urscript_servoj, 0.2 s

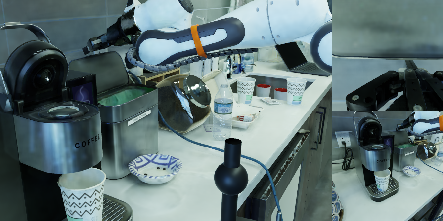R joints 7 54 2 -51 -3 172 0, 969 137 331, 90 13 -41, -15 99 0, 0. Camera 165 862 486, 55 -77 -31, -81 -58 0
servoj([0.1171, 0.9371, 0.0407, -0.8926, -0.0502, 3.0002, -0.0006])
rq_move(255)

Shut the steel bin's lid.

servoj([0.1169, 0.8424, 0.0352, -1.0520, -0.0511, 3.0226, 0.0085])
rq_move(254)
